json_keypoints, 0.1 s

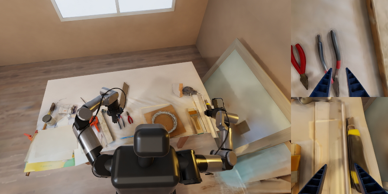R 460 -534 46, 61 3 -79, 8 -100 2, 53. L 413 229 61, -20 -4 -98, -22 98 0, 25. Camera -154 -12 1177, 57 0 -82, -2 -100 -2
{"right": {"points": [386.8, -537.9, 141.5, 457.0, -498.1, 45.6, 462.5, -570.4, 47.0]}, "left": {"points": [437.5, 233.8, 178.1, 408.5, 250.8, 60.7, 418.3, 206.4, 60.7]}}

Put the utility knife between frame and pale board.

{"right": {"points": [405.6, -557.6, 141.0, 477.2, -516.5, 46.5, 482.5, -589.8, 47.2]}, "left": {"points": [437.9, 234.0, 178.3, 408.7, 251.3, 61.0, 418.6, 206.5, 60.9]}}
